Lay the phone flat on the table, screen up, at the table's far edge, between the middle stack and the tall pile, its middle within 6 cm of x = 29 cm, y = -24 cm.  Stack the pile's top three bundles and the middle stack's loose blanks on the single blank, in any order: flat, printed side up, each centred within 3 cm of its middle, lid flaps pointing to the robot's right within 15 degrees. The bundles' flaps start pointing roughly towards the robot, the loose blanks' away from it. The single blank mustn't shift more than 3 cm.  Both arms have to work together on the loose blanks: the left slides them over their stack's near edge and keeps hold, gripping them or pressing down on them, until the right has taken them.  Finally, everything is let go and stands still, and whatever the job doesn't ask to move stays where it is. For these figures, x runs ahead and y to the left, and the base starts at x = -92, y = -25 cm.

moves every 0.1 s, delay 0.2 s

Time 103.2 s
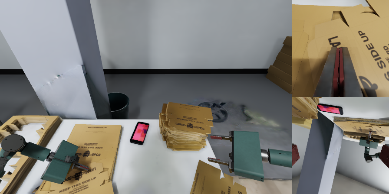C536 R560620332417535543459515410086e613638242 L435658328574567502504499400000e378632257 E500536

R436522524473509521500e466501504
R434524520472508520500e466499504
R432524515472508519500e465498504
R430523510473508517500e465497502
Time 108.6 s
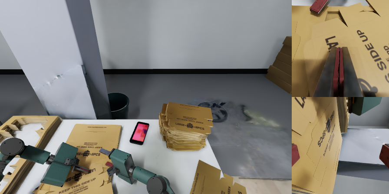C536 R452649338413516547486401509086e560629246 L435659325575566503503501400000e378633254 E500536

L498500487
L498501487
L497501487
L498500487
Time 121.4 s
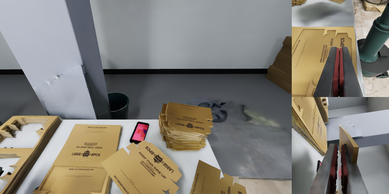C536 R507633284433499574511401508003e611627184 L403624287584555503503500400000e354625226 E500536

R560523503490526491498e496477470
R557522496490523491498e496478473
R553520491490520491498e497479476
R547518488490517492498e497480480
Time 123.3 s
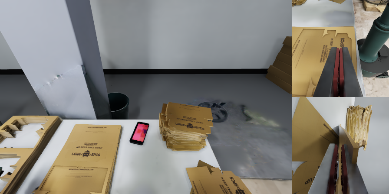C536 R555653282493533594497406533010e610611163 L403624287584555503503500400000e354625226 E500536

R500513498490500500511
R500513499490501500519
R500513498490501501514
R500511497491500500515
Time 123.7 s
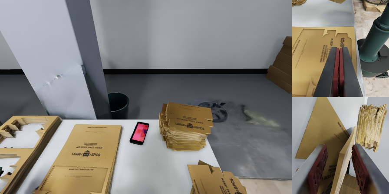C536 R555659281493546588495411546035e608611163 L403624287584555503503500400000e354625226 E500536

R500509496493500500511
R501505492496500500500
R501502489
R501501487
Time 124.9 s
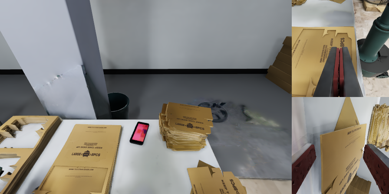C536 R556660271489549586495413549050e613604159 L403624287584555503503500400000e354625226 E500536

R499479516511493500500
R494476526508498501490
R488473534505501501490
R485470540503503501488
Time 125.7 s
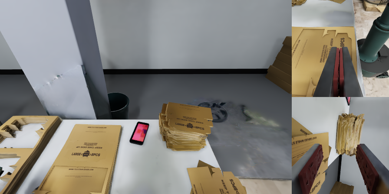C536 R550639295485532594493405531029e606619172 L403624287584555503503500400000e354625226 E500536

R482469543502505501490
R482469542502505502489
R482468543503505502491
R482469543503505501487
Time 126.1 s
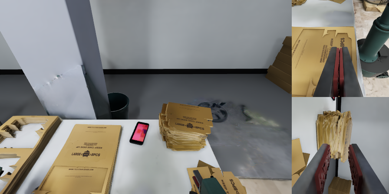C536 R543627312491528596496404528016e589630187 L403624287584555503503500400000e354625226 E500536

R483469543502505501490
R490481524
R497493506
hold
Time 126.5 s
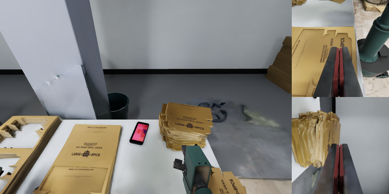C536 R536614329497525597499403525000e571634205 L403624287584555503503500400000e354625226 E500536

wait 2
R499505505500499499500e504503504
R499516519501498498500e512508517
R504529538501497496500e520513533
R515537555501498496500e526514546
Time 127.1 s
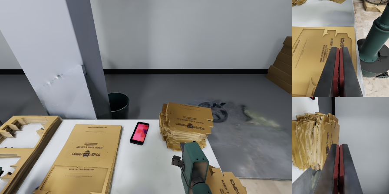C536 R535615332497525597498403525000e571635210 L403624287584555503503500400000e354625226 E500536

R529537567e530511554
R543532573500502500500e531506557
R551522569499505503500e528501553
R546511556500505504500e522497543
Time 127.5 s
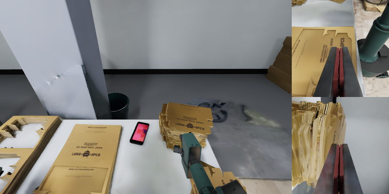C536 R547633360496524597494403524000e583639230 L403624287584555503503500400000e354625226 E500536

R532503534501503503500e514497525
R512501512e505499509
R502500502
hold
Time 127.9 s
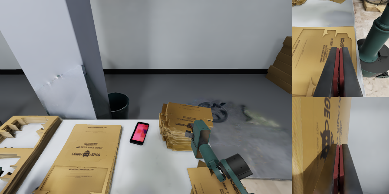C536 R562636376501524597499403524000e590639243 L403624287584555503503500400000e354625226 E500536

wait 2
R499505501
R499510501
R500510500
R500509500
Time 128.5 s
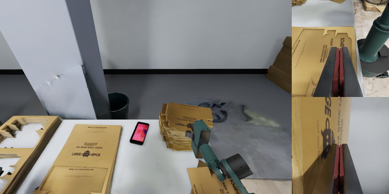C536 R561637377500524597500403524000e591639243 L403624287584555503503500400000e354625226 E500536

R499506496
R499504492
R499504489
R499503487
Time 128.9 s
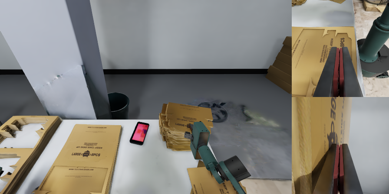C536 R560638376500522598500402522000e590640241 L403624287584555503503500400000e354625226 E500536

R499503487
R499504487
R498503487
R499503487
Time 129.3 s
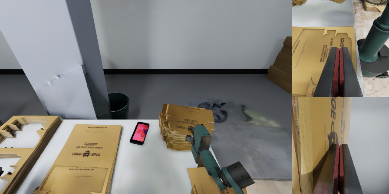C536 R561638371500522598500402522000e590640236 L403624287584555503503500400000e354625226 E500536

R499496490499502500500
R498489494
R496493492501504500500
R496498490502507500500
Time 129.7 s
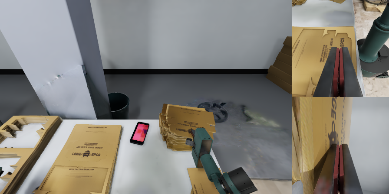C536 R560638366502524597500403524000e586640231 L403624287584555503503500400000e354625226 E500536

R494500488502507500500
R494500488503506499500
R495500489503506499500
R494500489503507499500
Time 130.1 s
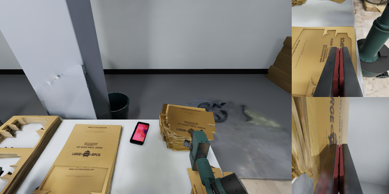C536 R558637361512520597502402520000e577639226 L403624287584555503503500400000e354625226 E500536

R494500488503507499500
R494500488502506499500
R496502491503505499514
R497504493504504499508
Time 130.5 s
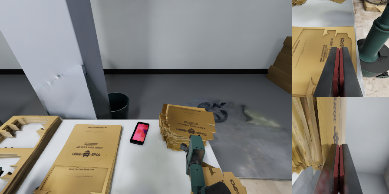C536 R555637356522516596503401515000e570636221 L403624287584555503503500400000e354625226 E500536

R498507496505502498515
R499510499506500498513
R501509502505500498513
R502507505504500498508
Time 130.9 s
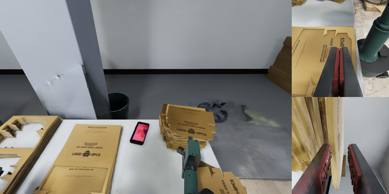C536 R553639355525509596503400508020e569636220 L403624287584555503503500400000e354625226 E500536

R502504509
R503501512
R504500512
R504500512
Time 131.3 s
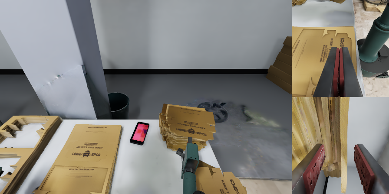C536 R554642358525504597501400504030e572637224 L403624287584555503503500400000e354625226 E500536

R503499512
R503499513
R502499507501500500482
R501499502502500500482
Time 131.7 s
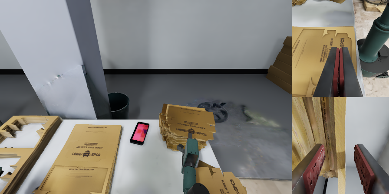C536 R555642363525504597501400504030e572637228 L403624287584555503503500400000e354625226 E500536

R500500500501500499481
R500500500500500499486
R500501500500500500492
R501501500500500500492
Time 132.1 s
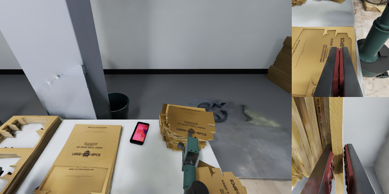C536 R556641364525502597501400502009e573637229 L403624287584555503503500400000e354625226 E500536

R500500500500500500492
R500489498501499500492
R501478497502497500492
R504478490501491500492
R506482483501485500492
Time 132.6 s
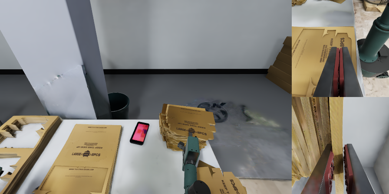C536 R556638363523502597501400502008e576638227 L403624287584555503503500400000e354625226 E500536

R507484479501483500492
R508485478500482500492
R507485479500482501492
R507484479500482500492
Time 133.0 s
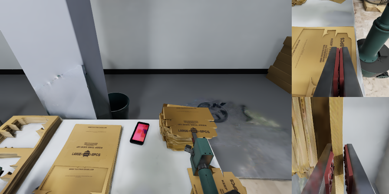C536 R558631355498502600500400502008e592640219 L403624287584555503503500400000e354625226 E500536

R508485479500482500492
R508485479500482499492
R506491488500490499492
R502498497
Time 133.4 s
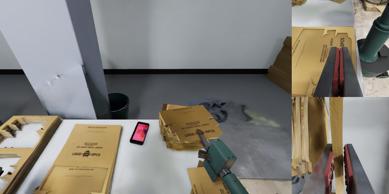C536 R561625347474502597501400502008e617638218 L403624287584555503503500400000e354625226 E500536

hold
hold
hold
hold
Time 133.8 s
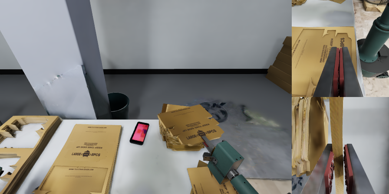C536 R562624345469502595500400502008e628635219 L403624287584555503503500400000e354625226 E500536

hold
R500499500e501500501
R500497501502499500492e502499501
R500495503504498500492e503499502
R501493505505497499492e503499503
R501491505506496499492e504499503
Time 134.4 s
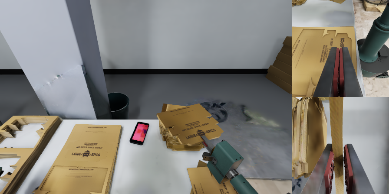C536 R561622345467499594500400499008e628635219 L403624287584555503503500400000e354625226 E500536

R501490505507495499492e505498504
R501490505507494498492e506498505
R501490504508492498492e507497505
R500491502508491498492e508497505
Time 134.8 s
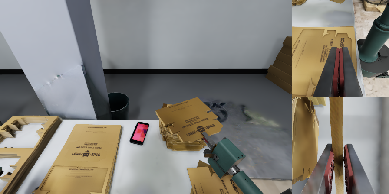C536 R561618347460490591499401489008e630634221 L403624287584555503503500400000e354625226 E500536

R500493500508490497492e508497506
R500495498508489496492e508497506
R500499497506488495492e509496507
R501503494505487494492e509496507
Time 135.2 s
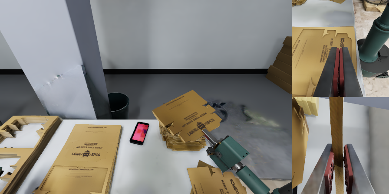C536 R561615347447482583498402478008e633633223 L403624287584555503503500400000e354625226 E500536

R503507491505486493492e510495506
R504510489503486494492e510495507
R506514487501485493492e510495507
R509518484499485492492e509495507
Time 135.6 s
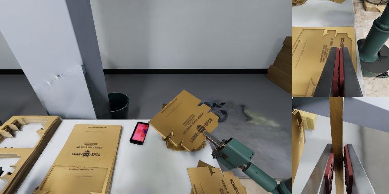C536 R562617344430482569495405470008e637631226 L403624287584555503503500400000e354625226 E500536

R511521482498485491492e509495506
R514523480496485491492e509494507
R518525479494485491492e509494506
R521525478493486491492e509494506
